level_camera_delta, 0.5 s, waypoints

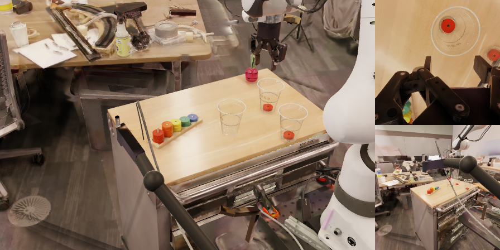R 267 728 1326, 1 100 -2, 73 -2 -68, 64. Camera 913, 0 59 80, 100 0 0

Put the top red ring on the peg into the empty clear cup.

R311503406504501502499
